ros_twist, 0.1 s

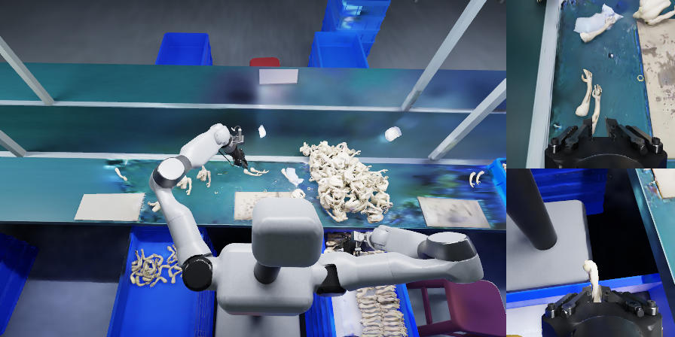R 183 -348 18, 4 45 -89, 99 -10 0, 11. L 607 77 93, 0 -42 -91, -100 0 0, 18. Camera -167 40 1332, 52 0 -85, 2 -100 1

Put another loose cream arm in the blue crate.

right_twist: {linear: {x: -0.152, y: -0.134, z: -0.154}, angular: {x: 0.23, y: 0.00, z: 0.25}}
right_gripper: {position: 0.000}
left_twist: {linear: {x: 0.000, y: 0.000, z: 0.000}, angular: {x: 0.00, y: 0.00, z: 0.00}}
left_gripper: {position: 0.018}
